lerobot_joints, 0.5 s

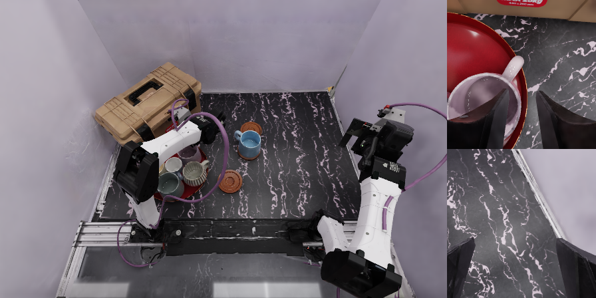R joints -27 50 53 -31 -1 0, 256 -435 252, 79 -39 -47, -45 -89 0, 91. L joints -35 104 80 -52 -54 -81, 371 184 132, 57 58 -58, 77 -63 11, 29. Camera -125 23 852, 51 2 -86, 0 -100 -3
{"right_j1.pos": -26.8, "right_j2.pos": 49.7, "right_j3.pos": 52.9, "right_j4.pos": -31.4, "right_j5.pos": -0.6, "right_j6.pos": 0.1, "right_grip.pos": 99, "left_j1.pos": -34.8, "left_j2.pos": 104.3, "left_j3.pos": 80.2, "left_j4.pos": -52.4, "left_j5.pos": -53.5, "left_j6.pos": -81.4, "left_grip.pos": 32}

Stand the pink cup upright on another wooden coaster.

{"right_j1.pos": -26.7, "right_j2.pos": 49.6, "right_j3.pos": 53.4, "right_j4.pos": -31.9, "right_j5.pos": -0.1, "right_j6.pos": 0.3, "right_grip.pos": 100, "left_j1.pos": -35.3, "left_j2.pos": 106.5, "left_j3.pos": 74.7, "left_j4.pos": -45.1, "left_j5.pos": -53.7, "left_j6.pos": -82.5, "left_grip.pos": 32}
